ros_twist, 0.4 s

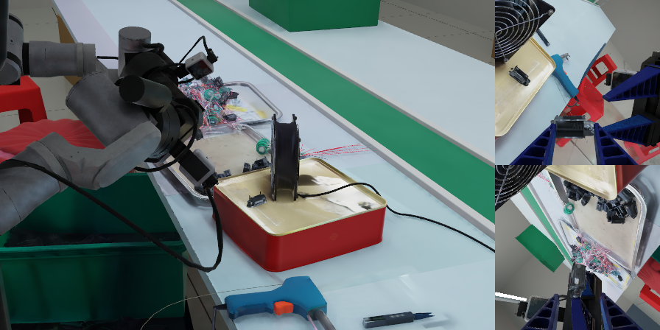R 338 15 173, 57 69 -44, -71 14 -69, 36. L 361 68 164, 20 -97 -16, -62 -25 75, 33. Camera 61 -1053 603, 31 86 -41, 94 -34 0

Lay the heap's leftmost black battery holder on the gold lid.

right_twist: {linear: {x: -0.010, y: 0.016, z: 0.016}, angular: {x: 0.49, y: 0.29, z: -0.24}}
right_gripper: {position: 0.037}
left_twist: {linear: {x: 0.001, y: -0.001, z: 0.001}, angular: {x: 0.00, y: 0.00, z: 0.00}}
left_gripper: {position: 0.000}
